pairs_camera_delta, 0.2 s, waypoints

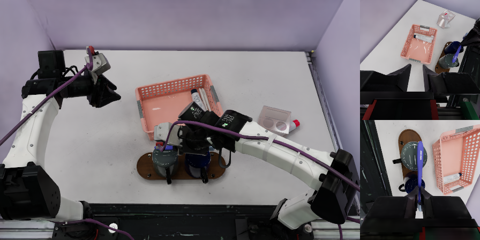R 30 83 863, -46 26 85, 1 -96 29, 8. L -197 -87 858, 80 -16 57, 47 75 -46, 33. Camera 952, -1 -52 -86

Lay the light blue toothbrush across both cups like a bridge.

R: position x=-5 y=+8 z=+9 rotation rx=+0.2 ry=-1.1 rz=-0.9 grip=-8 | L: position x=+0 y=+0 z=+0 rotation rx=-0.1 ry=+0.0 rz=+0.0 grip=+1
